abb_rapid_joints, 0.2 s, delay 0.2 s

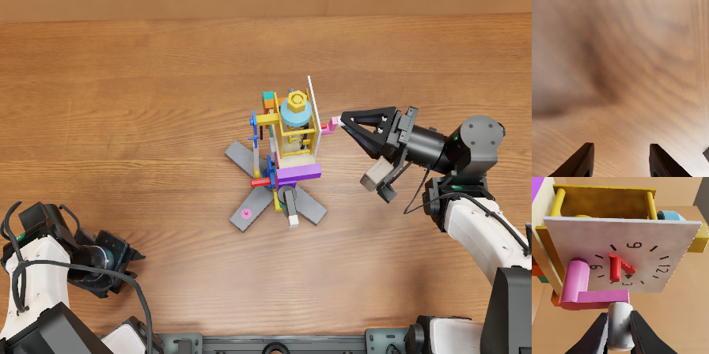R joints -3 85 37 50 -69 -87, 343 -103 273, 39 92 2, -2 -1 100, 14. L joints 35 77 34 -56 23 -26, 159 278 51, 11 -40 -91, 87 -41 28, 36. Camera 21 36 913, 34 -1 -94, -2 -100 0
T_ROB_R: MoveAbsJ [-2.5,85.3,36.8,50.1,-69.3,-86.8], vmax, fine, tool0;
T_ROB_R: g_MoveTo 14.5;
T_ROB_L: MoveAbsJ [34.7,76.6,34.3,-56.1,22.6,-26.1], vmax, fine, tool0;
T_ROB_L: g_MoveTo 36.1;

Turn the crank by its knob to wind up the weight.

T_ROB_R: MoveAbsJ [-2.3,89.8,37.9,53.3,-67.4,-86.0], vmax, fine, tool0;
T_ROB_R: g_MoveTo 0.0;
T_ROB_L: g_MoveTo 36.2;
